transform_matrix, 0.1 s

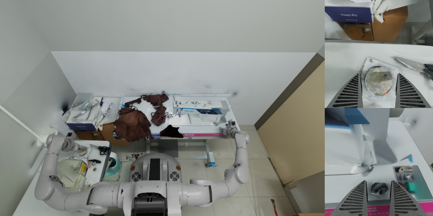R 624 -638 40, 67 -4 -74, -5 -100 1, 59. L 417 621 50, 30 1 -95, 2 -100 0, 87. Camera -129 -41 1233, 64 -2 -77, -1 -100 1
right matrix: 0.741 -0.051 0.670 0.624 -0.034 -0.999 -0.039 -0.638 0.671 0.006 -0.741 0.040; gripper: 0.059
left matrix: 0.954 0.017 0.300 0.417 0.015 -1.000 0.010 0.621 0.301 -0.005 -0.954 0.050; gripper: 0.087

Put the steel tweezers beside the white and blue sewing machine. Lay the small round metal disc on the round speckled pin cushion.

right matrix: 0.728 -0.027 0.685 0.622 -0.021 -1.000 -0.017 -0.604 0.685 -0.003 -0.729 0.070; gripper: 0.052
left matrix: 0.929 0.087 0.359 0.414 0.077 -0.996 0.041 0.585 0.361 -0.011 -0.932 0.080; gripper: 0.074
